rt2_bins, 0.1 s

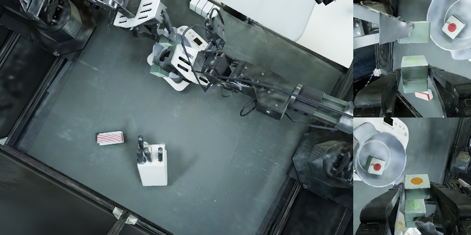R -55 -113 195, -15 66 -74, -13 73 67, 37. L 3 -87 187, 2 -76 -65, -18 64 -75, 36. Camera 152 27 778, -8 -4 -100, -47 88 0

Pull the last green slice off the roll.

0 128 129 129 129 129 128 255 128 128 128 128 128 128 255
